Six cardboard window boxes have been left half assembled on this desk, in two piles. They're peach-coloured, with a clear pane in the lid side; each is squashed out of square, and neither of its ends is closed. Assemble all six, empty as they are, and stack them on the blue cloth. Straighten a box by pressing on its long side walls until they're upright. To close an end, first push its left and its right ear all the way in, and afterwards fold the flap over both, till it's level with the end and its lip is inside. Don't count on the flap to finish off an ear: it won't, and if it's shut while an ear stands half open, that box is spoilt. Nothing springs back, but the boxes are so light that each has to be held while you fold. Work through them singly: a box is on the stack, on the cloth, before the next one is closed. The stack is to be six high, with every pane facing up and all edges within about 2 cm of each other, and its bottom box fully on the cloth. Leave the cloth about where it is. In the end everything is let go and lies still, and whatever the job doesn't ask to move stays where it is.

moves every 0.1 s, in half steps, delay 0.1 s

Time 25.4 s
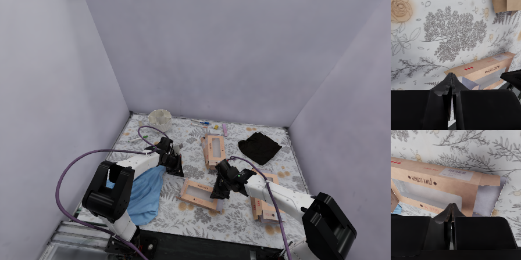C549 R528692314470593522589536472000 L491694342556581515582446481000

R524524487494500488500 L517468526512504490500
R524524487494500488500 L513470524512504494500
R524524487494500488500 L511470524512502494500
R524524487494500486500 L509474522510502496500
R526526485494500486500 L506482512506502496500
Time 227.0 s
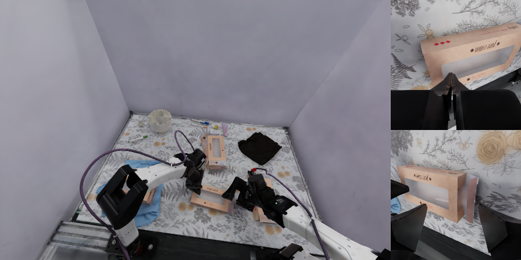C549 R549690311462578550582553479084 L512692319537593501590464476000

R508538490496504494500 L480522497498500512500
R508526492496502496500 L480520497498500512500
R510520492496502496500 L480520497498500512500
R512524488494502494500 L480522497498500512500
R514526486492502492500 L480522497498500512500
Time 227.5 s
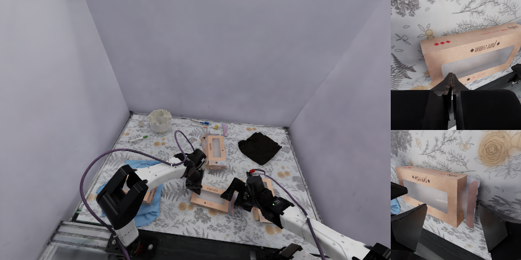C549 R548691312461576551581555480084 L512692319537593501590464476000

R516528484492502492500 L480520497498500512500
R516528484492502492500 L480520497498500512500
R516526486492502492500 L480520497498500512500
R512518490494502494500 L480520497498500512500
R508510494496502496500 L480520497498500512500
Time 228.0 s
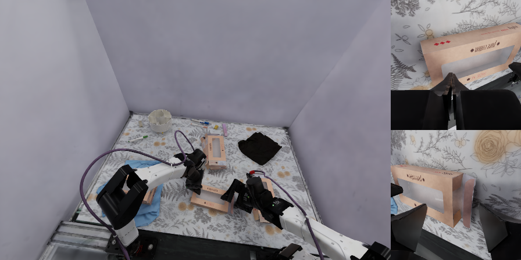C549 R549693310462578549582553479084 L512692319537593501590465476000

R506506496 L480520497498500512500
R506506496 L480520497498500512500
R506504498 L480520497498500512500
R504502500 L480520497498500512500
L480520497498500512500
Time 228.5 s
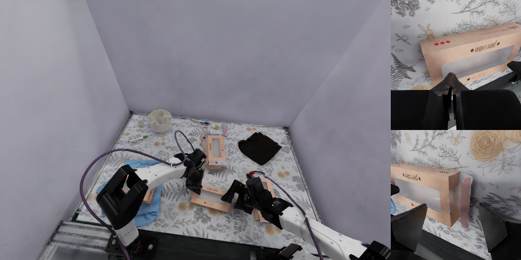C549 R549694309462579548582552478084 L512692319537593501590465476000

L480520497498500512500
L480522497498500512500
L480522497498500512500
L480520497498500512500
R492492514504502500500 L480522497498500512500
